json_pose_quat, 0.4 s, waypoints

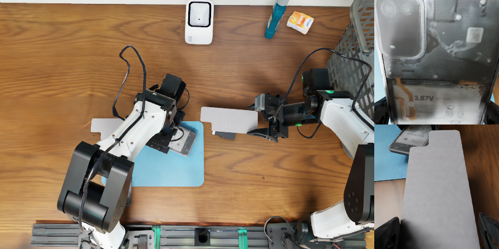R 304 -128 107, 10 81 -57, 99 -13 -1, 68. L 296 106 45, 2 -5 -100, 89 -45 4, 76. Camera 41 60 919, 31 -1 -95, -5 -100 0
{"right": {"position": [0.304, -0.128, 0.107], "rotation": [0.306, -0.668, -0.584, -0.345], "gripper": 0.068}, "left": {"position": [0.296, 0.106, 0.045], "rotation": [0.025, 0.851, 0.524, -0.004], "gripper": 0.076}}

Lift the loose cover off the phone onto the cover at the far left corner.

{"right": {"position": [0.304, -0.129, 0.108], "rotation": [0.307, -0.669, -0.583, -0.344], "gripper": 0.057}, "left": {"position": [0.266, 0.119, 0.064], "rotation": [0.036, 0.935, 0.353, -0.003], "gripper": 0.062}}
